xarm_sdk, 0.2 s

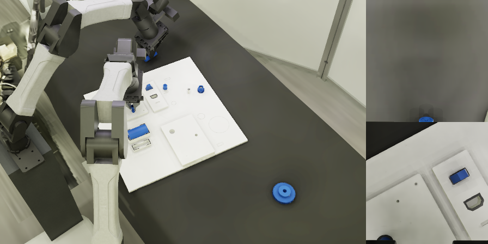R 329 131 44, 27 30 -92, 75 -66 1, 9. L 511 293 20, 35 3 -94, 7 -100 0, 12. Camera -62 -598 1098, 37 45 -81, 78 -63 0
right.set_servo_cartesian([329.0, 130.8, 43.9, 179.6, -23.5, 49.0])
right.set_gripper_position(109)
left.set_servo_cartesian([510.6, 293.1, 20.3, -179.8, -20.4, 4.1])
left.set_gripper_position(133)

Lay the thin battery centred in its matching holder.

right.set_servo_cartesian([328.5, 130.7, 38.0, 179.6, -23.0, 49.0])
right.set_gripper_position(0)
left.set_servo_cartesian([508.4, 293.4, 18.4, -179.7, -19.9, 4.1])
left.set_gripper_position(0)
